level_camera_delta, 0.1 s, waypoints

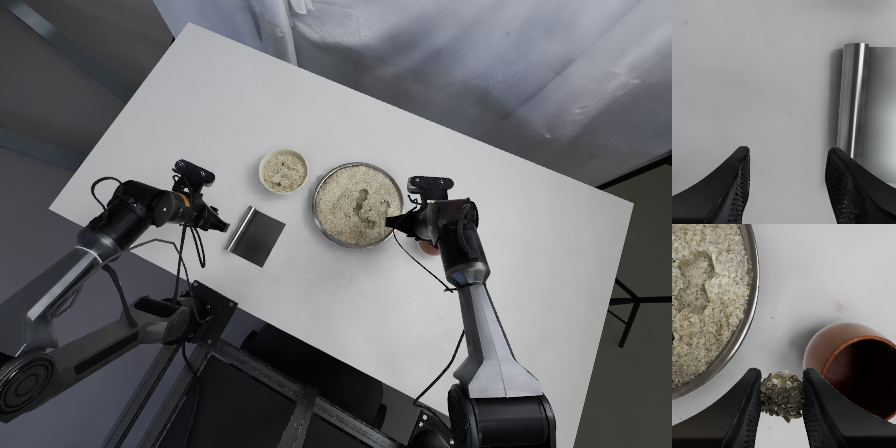R 183 666 177, 4 98 21, 100 -2 -9, 21. L -294 673 210, 2 97 24, 90 9 -43, 37. Camera 786, 0 96 26, 100 0 0

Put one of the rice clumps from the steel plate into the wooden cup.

R551505485496494501493 L500500499499500500501
